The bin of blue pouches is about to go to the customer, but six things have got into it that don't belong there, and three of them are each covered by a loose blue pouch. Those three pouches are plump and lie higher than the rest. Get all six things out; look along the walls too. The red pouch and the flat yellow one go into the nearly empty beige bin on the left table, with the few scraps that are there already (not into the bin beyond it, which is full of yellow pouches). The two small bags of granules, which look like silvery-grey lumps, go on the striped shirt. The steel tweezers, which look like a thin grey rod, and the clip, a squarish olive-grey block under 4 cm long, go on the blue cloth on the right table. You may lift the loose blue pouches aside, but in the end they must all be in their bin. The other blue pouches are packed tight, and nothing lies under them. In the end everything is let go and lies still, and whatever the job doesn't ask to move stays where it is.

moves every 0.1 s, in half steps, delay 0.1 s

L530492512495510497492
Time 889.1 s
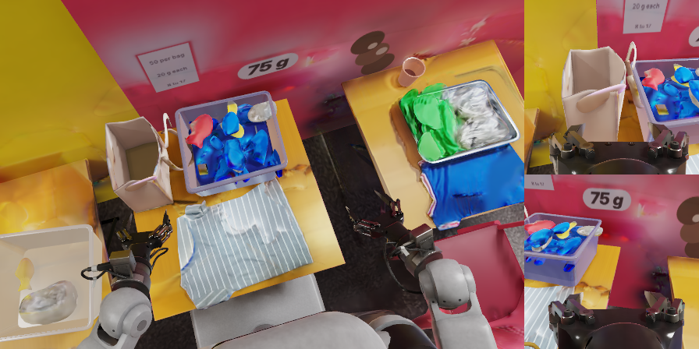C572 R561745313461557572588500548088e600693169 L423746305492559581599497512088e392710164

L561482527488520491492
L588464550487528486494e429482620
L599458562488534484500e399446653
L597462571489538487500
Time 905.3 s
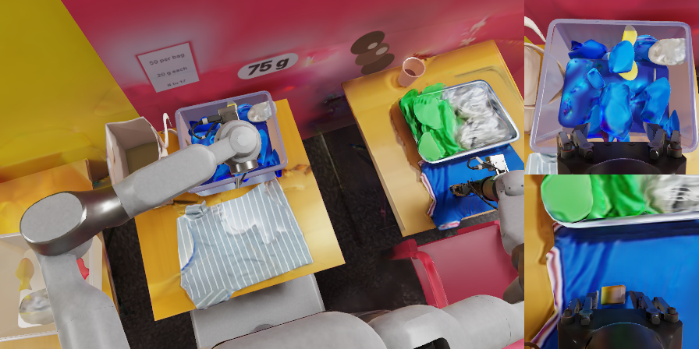C572 R660811338496596527598499519045e626689251 L477753346492596527596500527076e409666278

R495488519 L501496504
R495488517 L501498504
R496492514
R497494510
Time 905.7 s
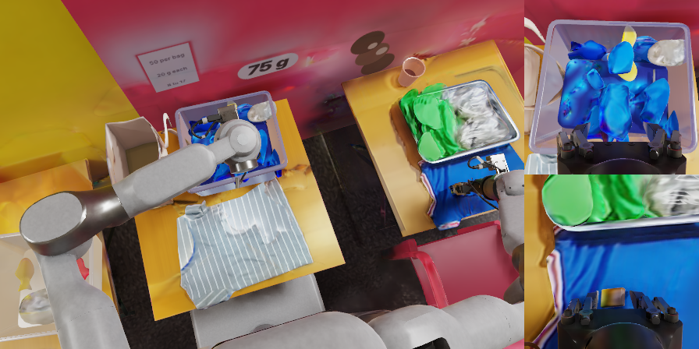C572 R659810340496596528598499519045e627688251 L477753347492596528596500528076e409666278

R499498504
hold
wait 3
R499464496 L498524508
R501428490 L496548514
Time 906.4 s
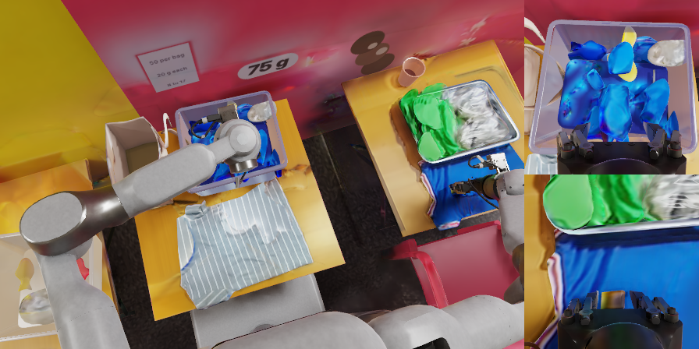C572 R659809340495595529598499519045e627685251 L477753348492596528596500527076e410667278

R505396483 L494562509
R496388476 L494562507
R497384474496496499500 L495550505
R496388468493494496500 L493544502e503534495
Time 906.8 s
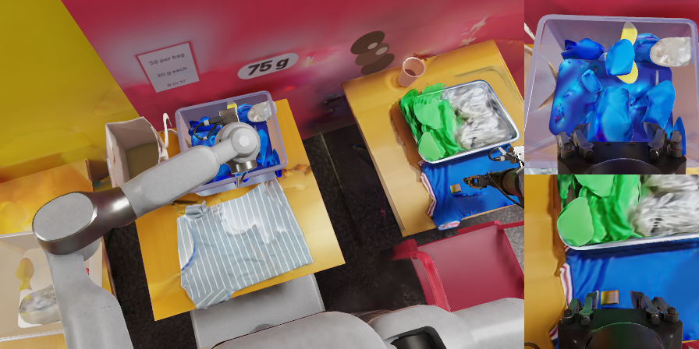C572 R660786340494594532598500518045e632660251 L477763350493596528596499527076e411671278

R508402453491498494500e438330585 L496534501e503530495
R518406457493500494500 L500530500
R501456471 L500516500500500500460
R499490487 L499508498500500500460
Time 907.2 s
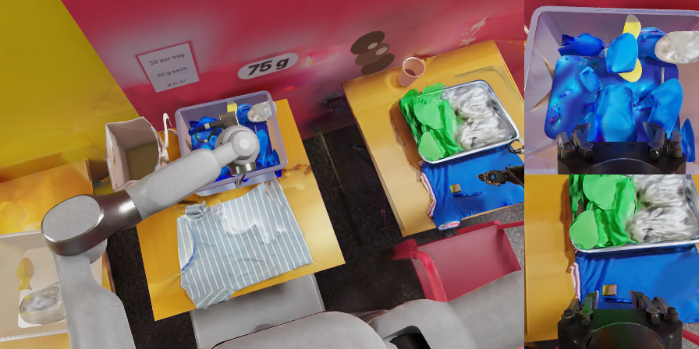C572 R660767335496595530598498519045e623630265 L476769351492596528596500527071e412675278

R498506493 L499504498500500500460
R501504496 L499502498500500500460
R501502496 L499502496500500500460
L499504496500500500460
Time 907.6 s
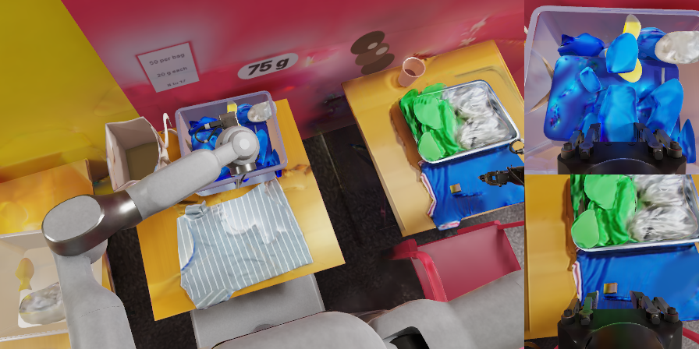C572 R660767335495595529598499519045e623628265 L476769351492596528596499528042e412676278

L501504498500502500460
hold
hold
hold
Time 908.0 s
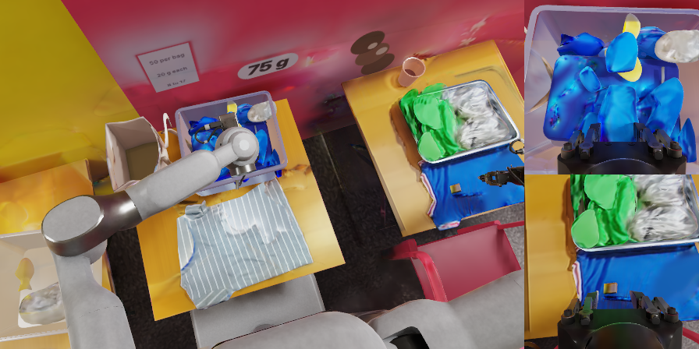C572 R660767335495596529598499519045e623628265 L476769351493596529596499527042e412675277

hold
L495480495
L490460491
L455458490
L426468489
L410506486
